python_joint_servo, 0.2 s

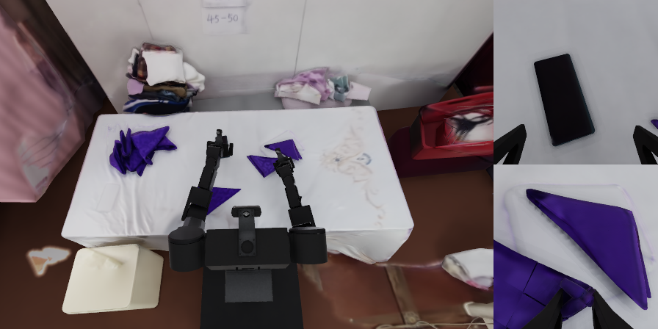R joints -18 9 12 -86 4 5 56, 539 -204 57, 73 -6 -68, 21 -93 30, 25. L joints 35 -7 -20 75 17 8 -63, 611 130 113, 66 -15 -73, -18 -98 4, 95. Camera -160 -12 1343, 47 1 -88, -2 -100 -2
right.servo_j([-0.317, 0.160, 0.206, -1.497, 0.076, 0.090, 0.980])
right.gripper.move(0.025)
left.servo_j([0.603, -0.115, -0.342, 1.305, 0.296, 0.139, -1.096])
left.gripper.move(0.095)

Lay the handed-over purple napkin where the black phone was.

right.servo_j([-0.289, 0.150, 0.281, -1.630, 0.223, 0.047, 0.982])
right.gripper.move(0.018)
left.servo_j([0.577, -0.190, -0.338, 1.418, 0.398, -0.004, -1.128])
left.gripper.move(0.093)
